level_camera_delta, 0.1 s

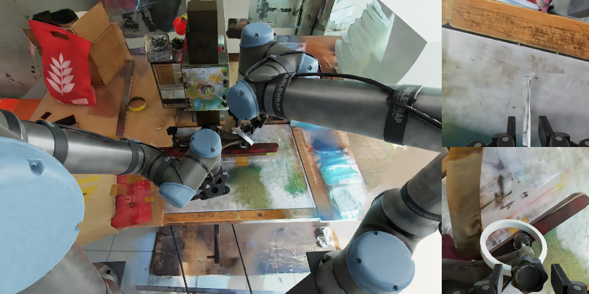R 75 580 551, 0 100 0, 85 0 -53, 52. L -51 748 419, -4 99 13, -96 0 -27, 26. Camera 764, -1 78 63, 100 1 0

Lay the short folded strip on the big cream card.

R500500500500500500499 L499513499500500500497
